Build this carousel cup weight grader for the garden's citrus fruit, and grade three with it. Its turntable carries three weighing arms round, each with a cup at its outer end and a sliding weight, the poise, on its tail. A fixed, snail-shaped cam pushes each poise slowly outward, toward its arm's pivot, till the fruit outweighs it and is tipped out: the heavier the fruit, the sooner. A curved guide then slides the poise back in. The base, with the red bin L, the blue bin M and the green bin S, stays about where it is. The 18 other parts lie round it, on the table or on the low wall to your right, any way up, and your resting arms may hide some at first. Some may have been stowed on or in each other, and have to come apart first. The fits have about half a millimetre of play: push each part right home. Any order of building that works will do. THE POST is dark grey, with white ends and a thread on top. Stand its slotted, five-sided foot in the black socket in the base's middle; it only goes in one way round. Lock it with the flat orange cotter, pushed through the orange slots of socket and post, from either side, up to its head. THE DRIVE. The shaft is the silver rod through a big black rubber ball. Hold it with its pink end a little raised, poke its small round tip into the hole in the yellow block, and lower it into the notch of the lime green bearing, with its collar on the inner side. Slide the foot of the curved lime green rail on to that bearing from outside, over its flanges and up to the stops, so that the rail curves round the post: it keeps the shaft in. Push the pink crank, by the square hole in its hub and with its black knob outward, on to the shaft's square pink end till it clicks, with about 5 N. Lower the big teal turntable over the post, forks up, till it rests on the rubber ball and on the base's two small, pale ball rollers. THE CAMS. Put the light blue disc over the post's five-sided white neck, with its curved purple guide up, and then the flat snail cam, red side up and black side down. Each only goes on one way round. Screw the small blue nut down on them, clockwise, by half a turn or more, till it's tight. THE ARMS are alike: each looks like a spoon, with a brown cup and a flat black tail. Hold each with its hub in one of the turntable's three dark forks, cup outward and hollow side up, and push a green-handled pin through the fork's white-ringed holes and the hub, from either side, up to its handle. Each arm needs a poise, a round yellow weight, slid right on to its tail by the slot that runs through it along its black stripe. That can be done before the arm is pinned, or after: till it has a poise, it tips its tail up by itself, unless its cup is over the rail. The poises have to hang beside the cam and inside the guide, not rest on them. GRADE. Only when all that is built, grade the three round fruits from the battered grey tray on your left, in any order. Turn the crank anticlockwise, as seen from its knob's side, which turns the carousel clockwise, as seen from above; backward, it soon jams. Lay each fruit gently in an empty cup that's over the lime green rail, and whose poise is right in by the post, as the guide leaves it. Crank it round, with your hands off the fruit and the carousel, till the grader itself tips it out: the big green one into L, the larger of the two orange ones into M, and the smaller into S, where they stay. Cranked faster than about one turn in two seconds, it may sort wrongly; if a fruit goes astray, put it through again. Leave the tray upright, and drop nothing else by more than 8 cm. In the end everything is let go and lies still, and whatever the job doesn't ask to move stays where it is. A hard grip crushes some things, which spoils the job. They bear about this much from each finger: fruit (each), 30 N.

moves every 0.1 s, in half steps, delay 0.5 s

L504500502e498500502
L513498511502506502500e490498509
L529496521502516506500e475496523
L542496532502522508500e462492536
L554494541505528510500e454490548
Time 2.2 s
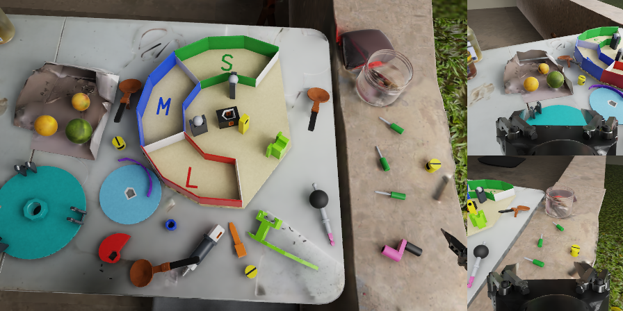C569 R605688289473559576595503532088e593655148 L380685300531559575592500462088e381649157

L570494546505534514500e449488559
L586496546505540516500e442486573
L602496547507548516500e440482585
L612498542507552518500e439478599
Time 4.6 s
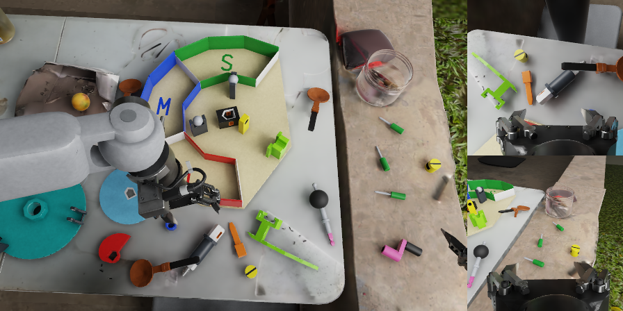C569 R605688289473559576595503532088e593655148 L482708292521596481403518486088e381613281

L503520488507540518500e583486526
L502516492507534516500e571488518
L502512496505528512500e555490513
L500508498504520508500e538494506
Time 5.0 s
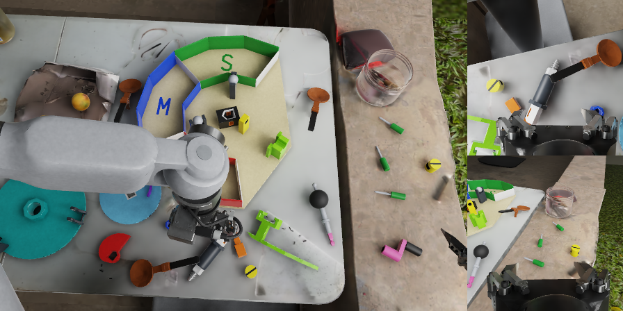C569 R605688289473559576595503532088e593655148 L484715285495599485405499530088e403607295

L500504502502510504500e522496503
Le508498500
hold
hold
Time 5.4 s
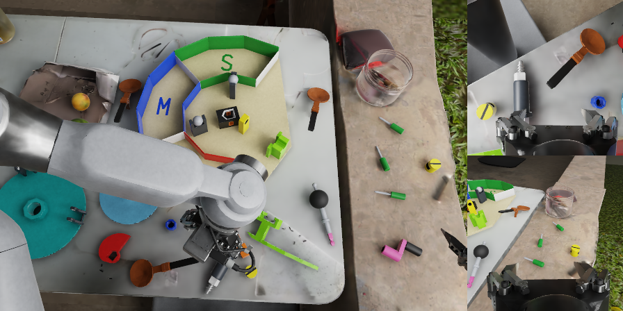C569 R605688289473559576595503532088e593655148 L484719282479598494418486555088e419605300

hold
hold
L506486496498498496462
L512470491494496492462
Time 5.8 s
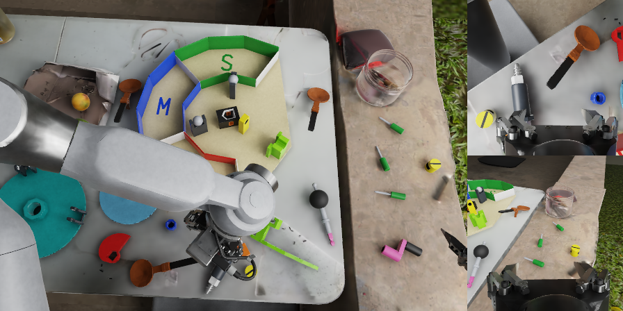C569 R605688289473559576595503532088e593655148 L484720282477597496422483561088e423604301

L521476487491494486472e473480487
L527494483489492481491e470494490
L521504483489492483500
L519506483489492485500
L515504487493494490500
L512504491494496492500
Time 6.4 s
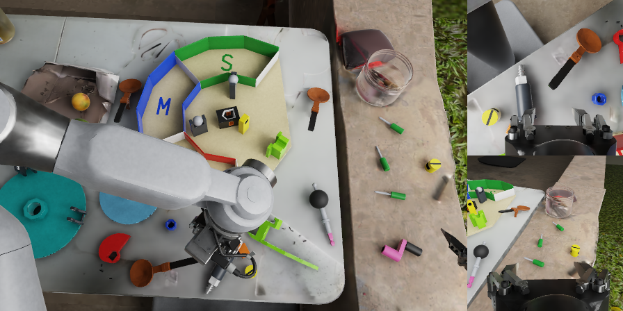C569 R605688289473559576595503532088e593655148 L486717281481598493420489559056e421603300

L512506491494498492500
L510506491494498494500
L508504492496498494500
L508504494496498494500e484524501
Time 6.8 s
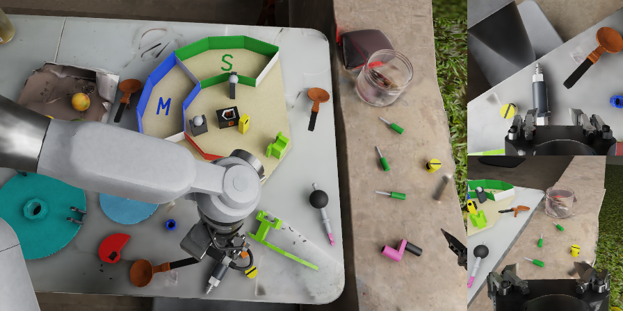C569 R605688289473559576595503532088e593655148 L491717278492599485417502555051e415604298

L508504492496498494500e484524503
L510504493496498494500
L506502494
L502500496
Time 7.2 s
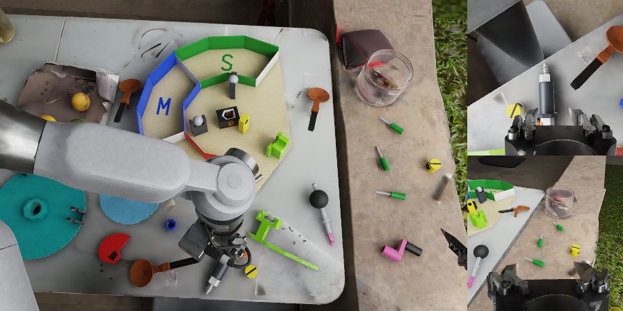C569 R605688289473559576595503532088e593655148 L493718277497598482416507554051e413607299

hold
hold
hold
hold
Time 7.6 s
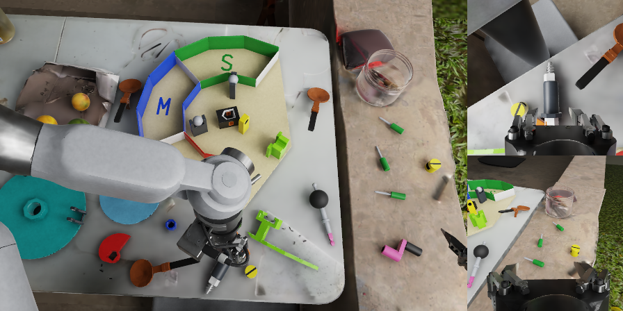C569 R605688289473559576595503532088e593655148 L494719276501598480416511553051e410610299

hold
L502510496500500500490
L502518494500500500491
L500516494498500502494
L496514494
L498514498
L498514498
L498514498
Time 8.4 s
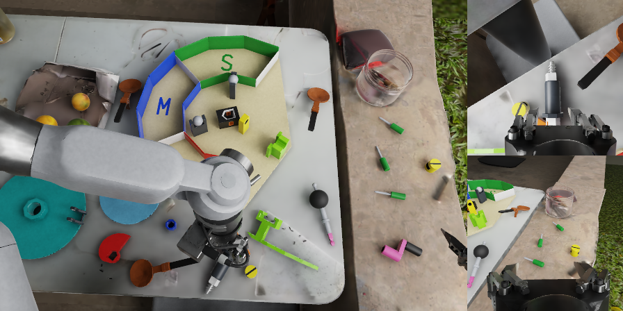C569 R605688289473559576595503532088e593655148 L495720275502598480416512552045e410611299

L498512498
L498512496
L498512498
L498508498
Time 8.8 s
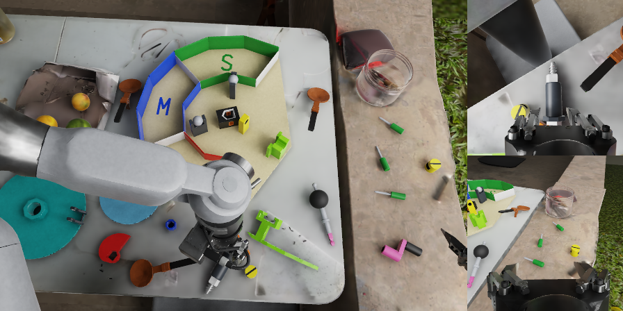C569 R605688289473559576595503532088e593655148 L495723275501598479415512552042e411613300

L498504498
hold
hold
hold
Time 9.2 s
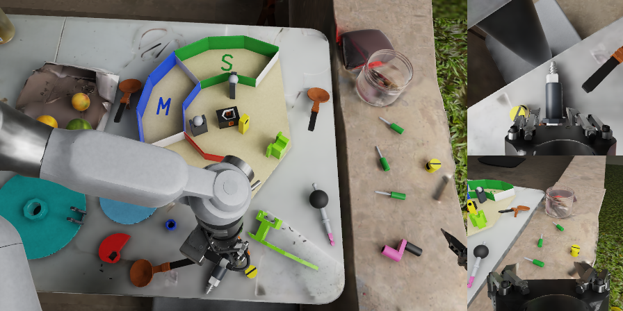C569 R605688289473559576595503532088e593655148 L495725274501598479415512552042e411614301

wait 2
L500502500500500500460
L500502502500500500460
L500500500500500500471
L500500500500500500473
L500500500500500500473
L500500500500500500473
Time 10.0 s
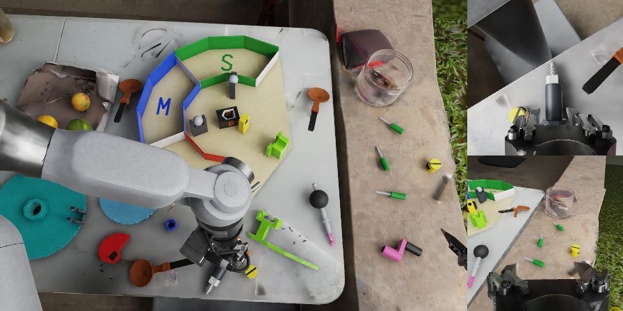C569 R605688289473559576595503532088e593655148 L495725274501598479415512552036e412615301

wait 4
L500466500
L500434500
L504414508
L504414506
L504414506
L504414506
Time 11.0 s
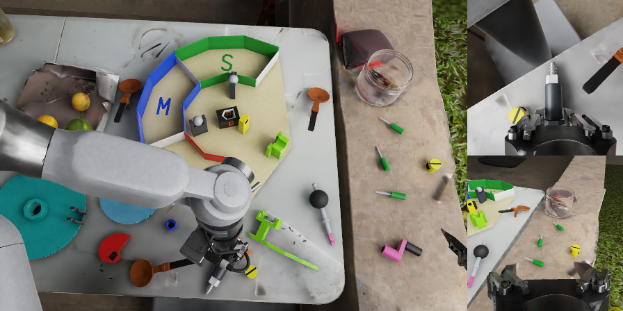C569 R605688289473559576595503532088e593655148 L495725273501598478415512552028e412614300

L504448506
L504482508
L500496502
hold
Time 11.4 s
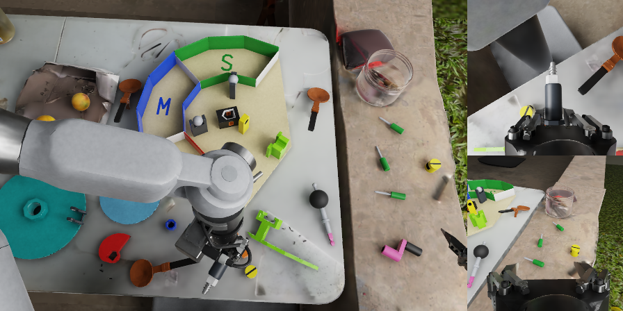C569 R605688289473559576595503532088e593655148 L494711273500598478415512552028e410605297

hold
hold
hold
hold
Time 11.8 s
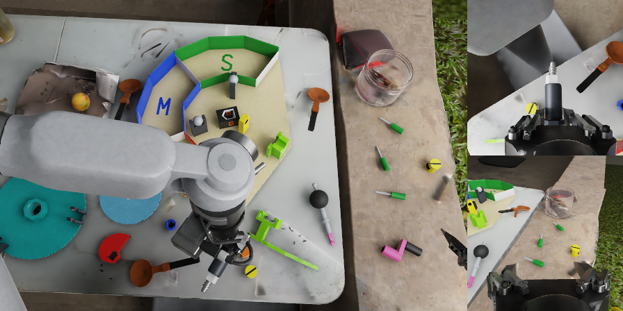C569 R605688289473559576595503532088e593655148 L495701274501598479415512552028e408599293

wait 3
L514494501494492494490e490510499
L550472507477470475490e456534496
L590438533458440452490e415566484
L608398590445414435490e386592466
L584366666440396425490e371606443
L522356745442386421490e370606417
L437372793450384425490e383594400
L433438683472432461490e437552437
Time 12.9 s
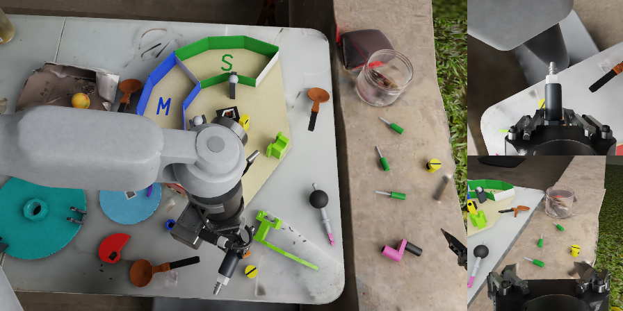C569 R605688289473559576595503532088e593655148 L499698273511595472413522543028e404601293

L398460663480442467490e451538439
L375450670480436461490e451538431
L366478653483442475490e459528438
L445496555492478492490e485512477
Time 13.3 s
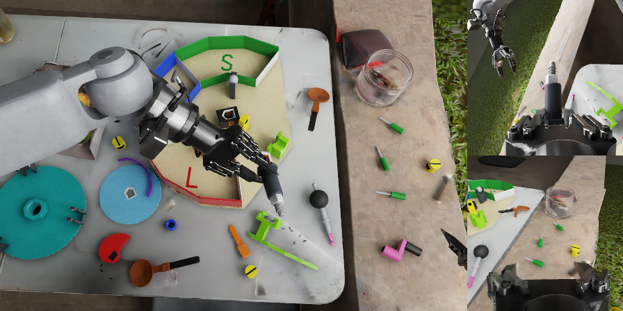C569 R605688289473559576595503532088e593655148 L514667311583550477445571456028e377622280

L494500508
hold
hold
hold
